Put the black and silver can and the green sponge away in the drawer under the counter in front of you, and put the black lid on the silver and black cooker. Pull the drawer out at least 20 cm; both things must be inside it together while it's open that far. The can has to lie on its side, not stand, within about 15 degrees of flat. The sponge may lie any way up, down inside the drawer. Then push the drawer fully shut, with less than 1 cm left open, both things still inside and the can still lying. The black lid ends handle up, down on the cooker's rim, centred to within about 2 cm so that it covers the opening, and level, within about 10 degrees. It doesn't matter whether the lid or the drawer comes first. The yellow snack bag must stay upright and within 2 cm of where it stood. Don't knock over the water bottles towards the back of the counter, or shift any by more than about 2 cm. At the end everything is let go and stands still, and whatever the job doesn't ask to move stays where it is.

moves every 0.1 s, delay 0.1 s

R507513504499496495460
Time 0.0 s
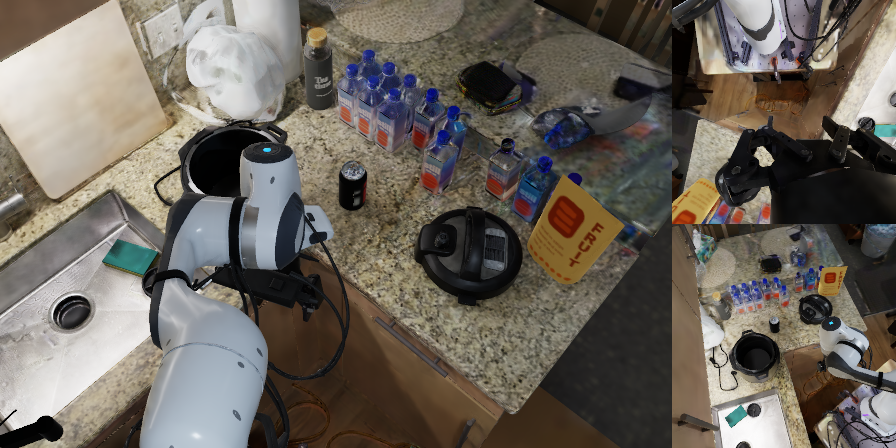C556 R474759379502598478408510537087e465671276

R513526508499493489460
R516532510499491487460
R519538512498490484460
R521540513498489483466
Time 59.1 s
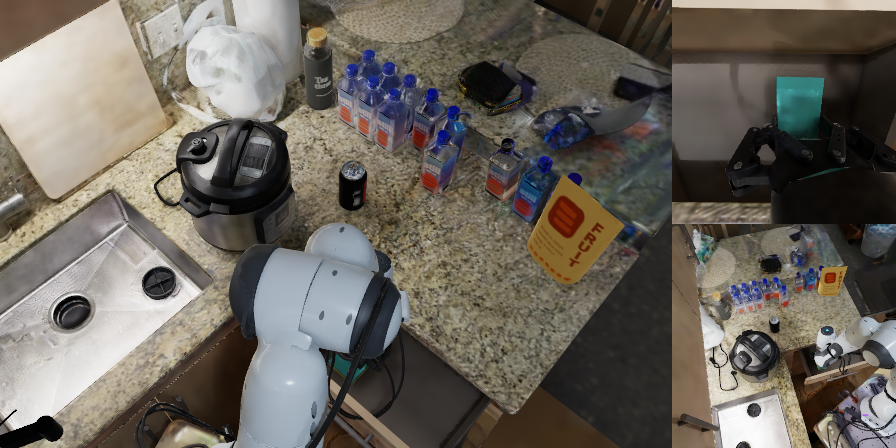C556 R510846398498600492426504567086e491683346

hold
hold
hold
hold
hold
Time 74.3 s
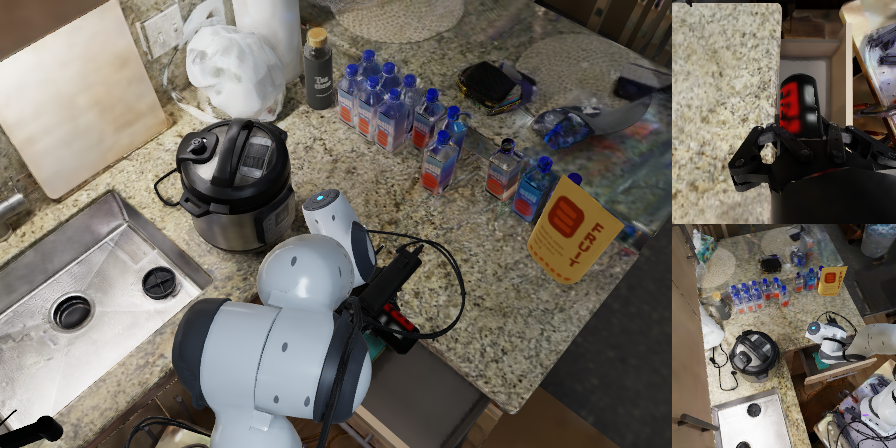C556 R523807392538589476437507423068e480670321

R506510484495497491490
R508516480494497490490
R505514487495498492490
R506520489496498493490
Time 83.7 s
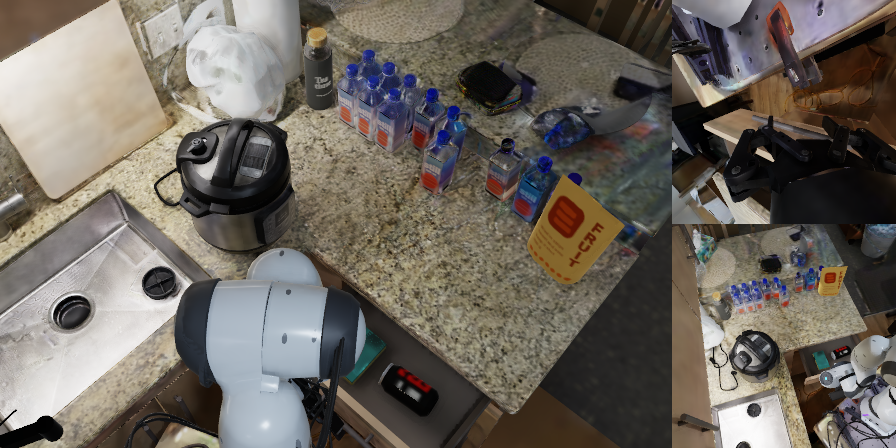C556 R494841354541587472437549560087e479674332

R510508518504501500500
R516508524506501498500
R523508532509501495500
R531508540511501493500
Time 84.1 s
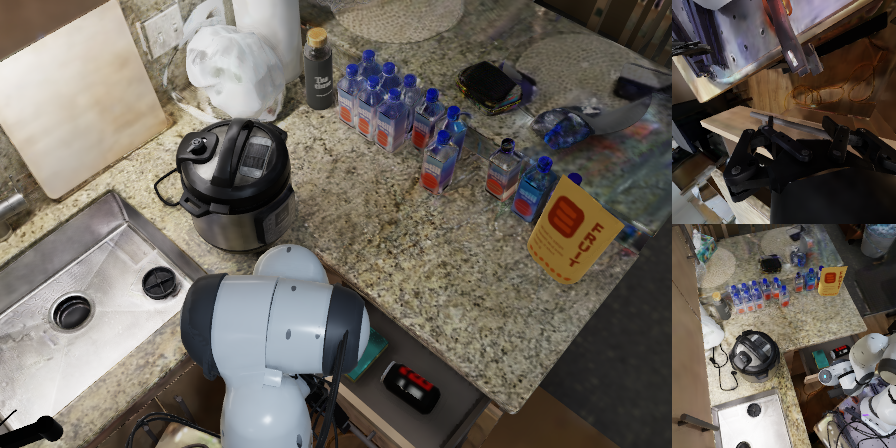C556 R497841358543586475438549561087e481675334

R535508545512501492500
R538508547513502491500
R528508537510501493500
R529508537510501493500
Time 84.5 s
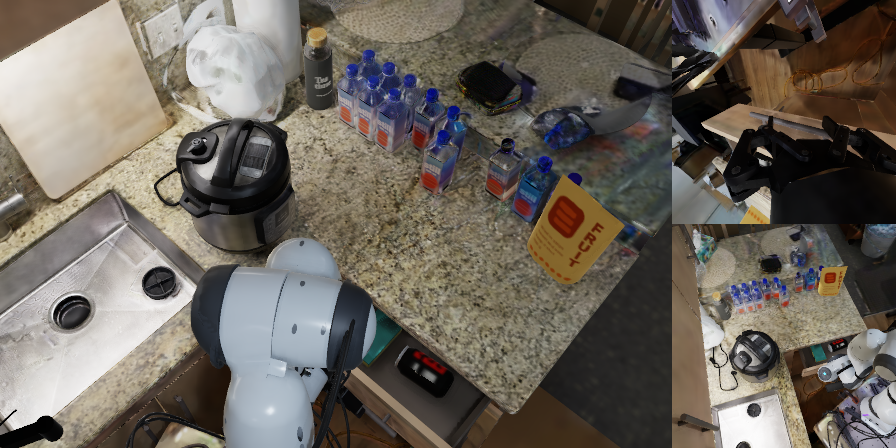C556 R506842368549585483442547567087e483677338

R530508538510501492500
R534507542511500491500
R529507536509500492500
R531507538509500492500
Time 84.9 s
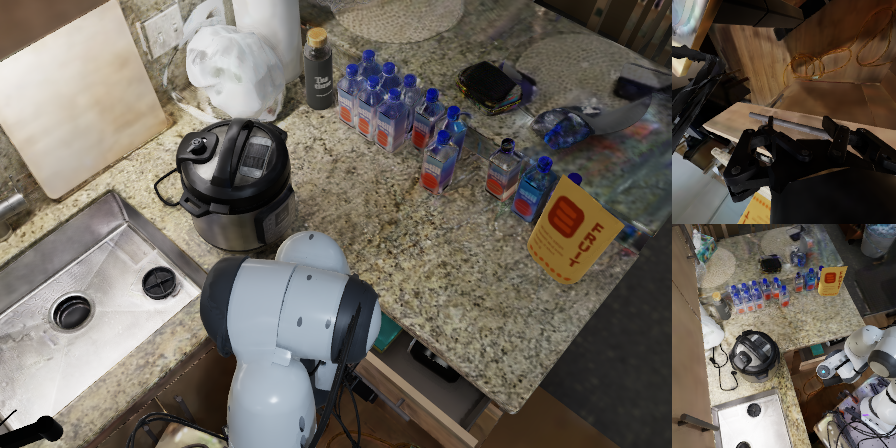C556 R514842376555583490445545570087e484679341

R533507540509500492500
R535507543510500492500
R529507536509500493500
R528507535506500495500
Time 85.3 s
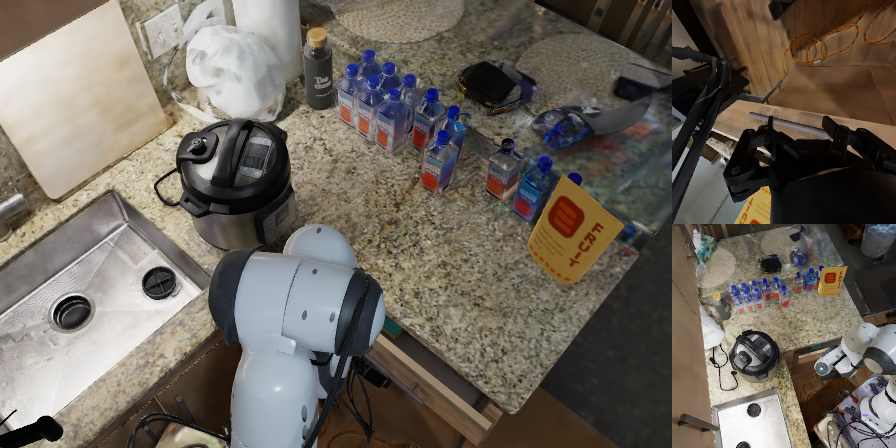C556 R522842385560580495448544574087e486682345

R526506532504500497500
R524506530503500498500
R522506527
R520505524
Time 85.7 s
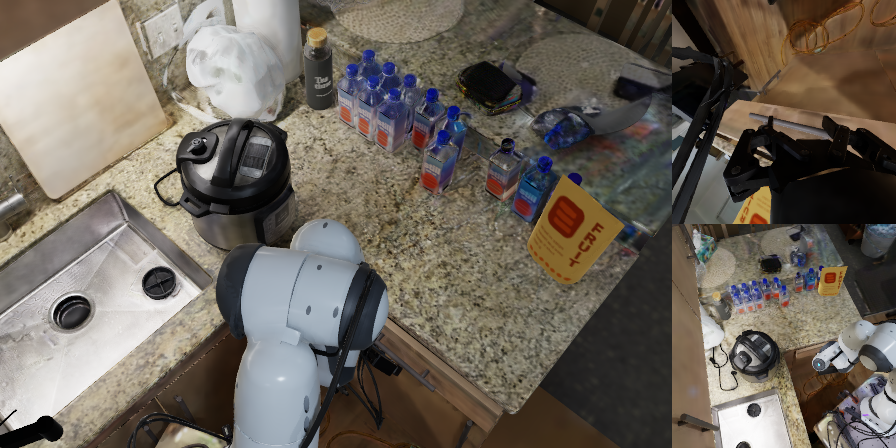C556 R528843392562578496451543576087e487684348

R516505520
R514505517
R512505515
R511505514
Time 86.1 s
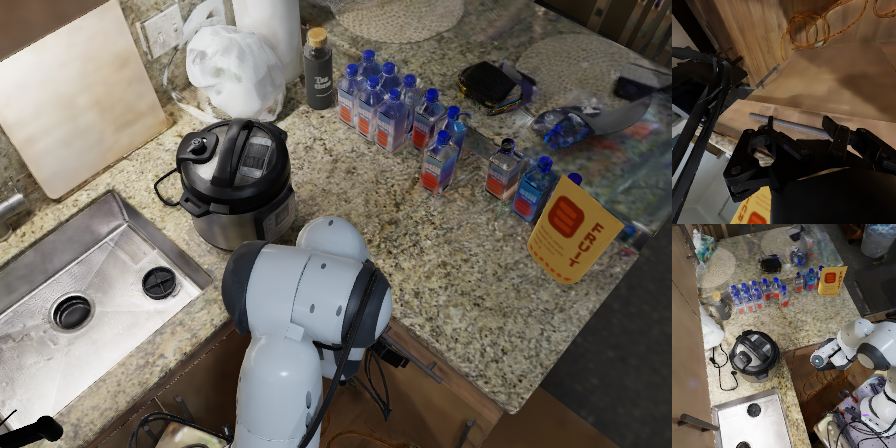C556 R531843396563578497451543576087e488686350

R511505514
R511505514
R509506513
R507506510
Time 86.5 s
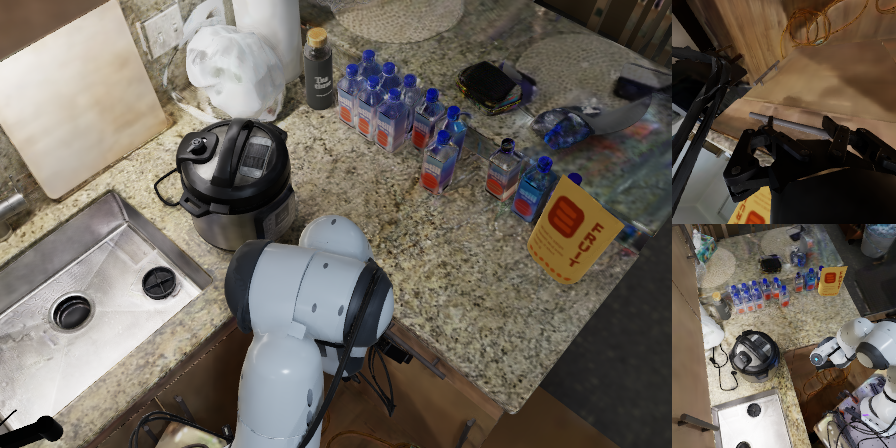C556 R533843398563577497451543575087e489686350

R505506508
R504506506
R503506506
R503505505
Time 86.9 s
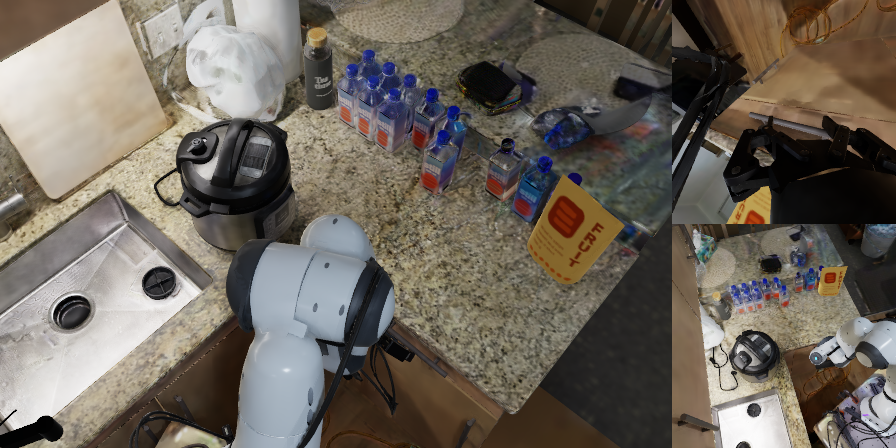C556 R534843399564577497451543575087e489687351

R502505505
R502504504
R501503504
R501503504
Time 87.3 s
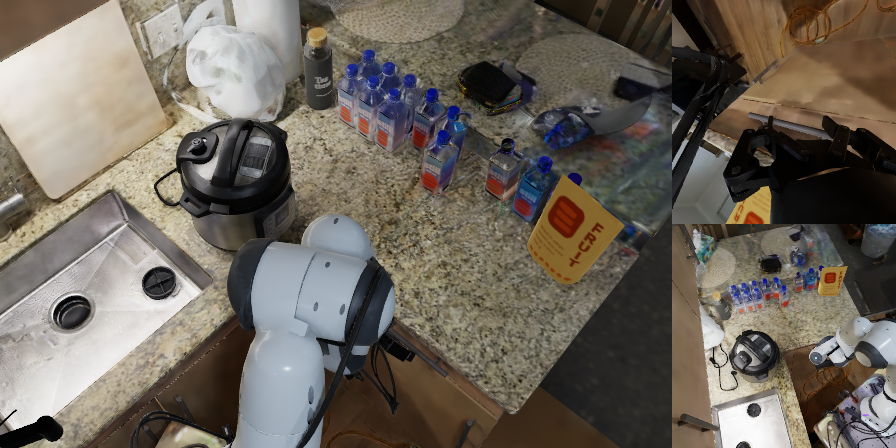C556 R534843399563577497450543575087e489686350

R501503504
R501503504
R501503504
R501503504
R501503504
R501503504
R501503504
R493495495
R485487487
R482473483
R479460480
R478450479
R479444479
R484454482
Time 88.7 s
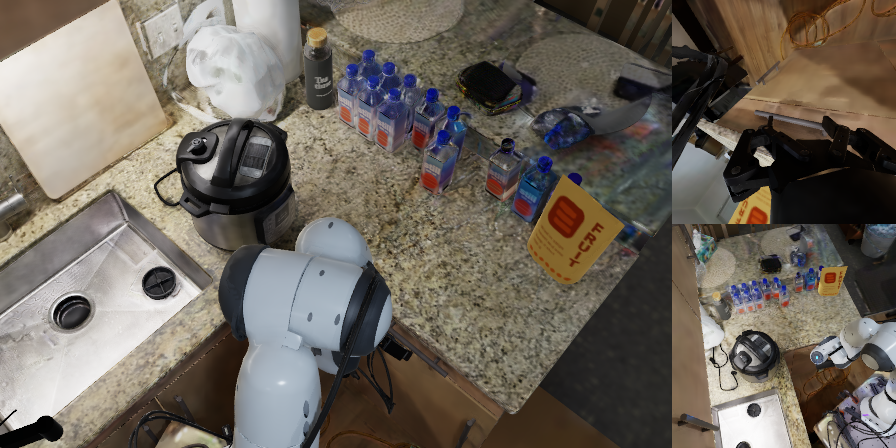C556 R531834397562579497450542576087e487681344

R487468482
R489483481
R490493481
R491497483
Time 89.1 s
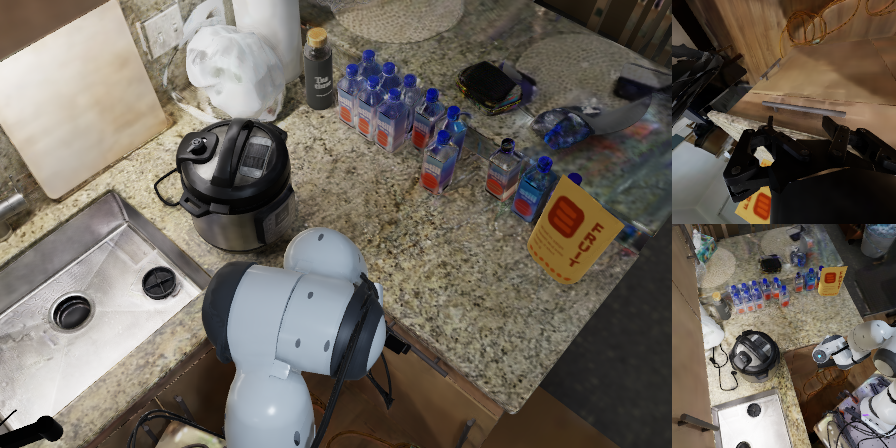C556 R530827396561579499449540576087e485676336

R492497485
R492496489
R494495493
R497495497
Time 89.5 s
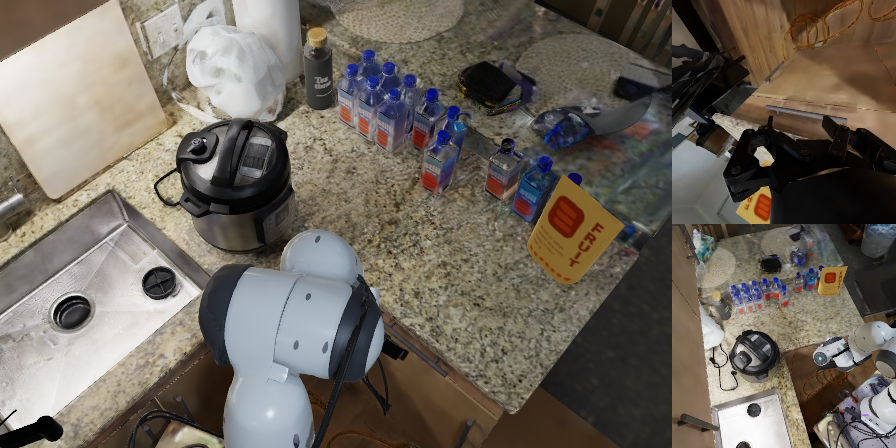C556 R528827393562578498449543575087e484675334

R500497499
hold
hold
R501502501
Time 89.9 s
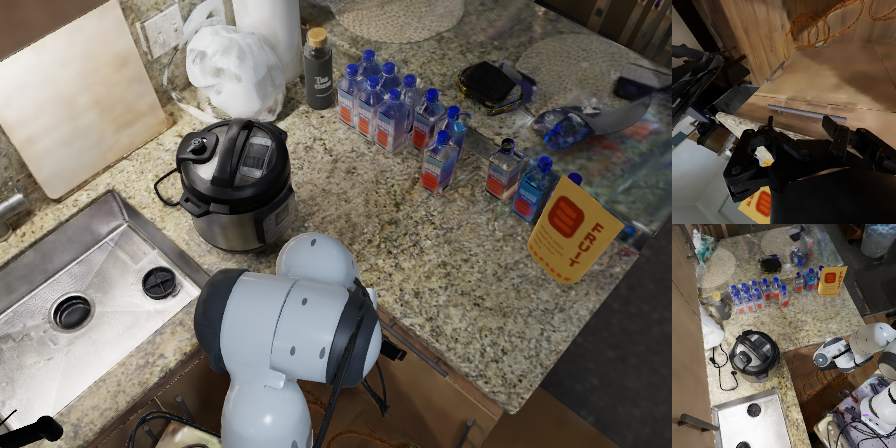C556 R527826392563578498450543575087e484675333

R501502501
R501502501
R501502501
R501502501
R501502501
R501502501
R501502501
R501502501
R501502501
R501502501
R501502501
R501502502
R501501502
R500501502
hold
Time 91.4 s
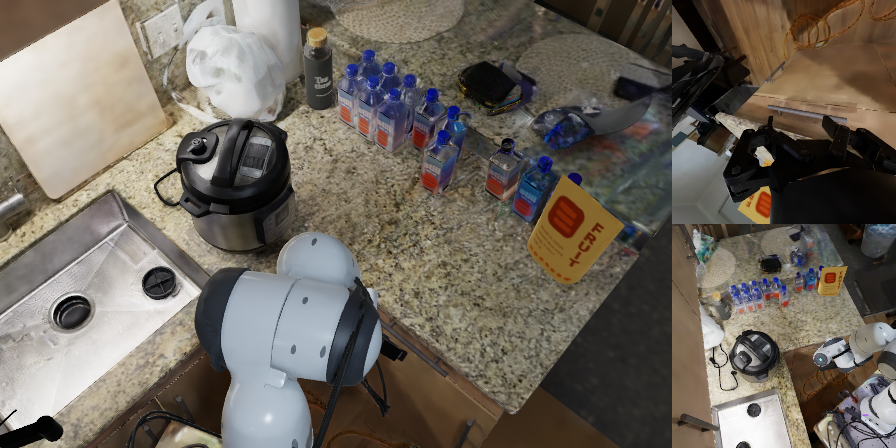C556 R528826393563578498450543575087e484675333

hold
hold
hold
hold
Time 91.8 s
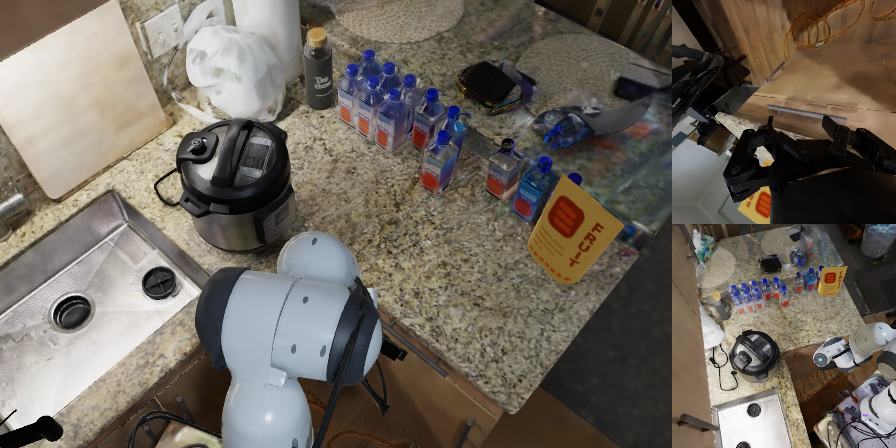C556 R528826393563578498450543575087e484675334

done
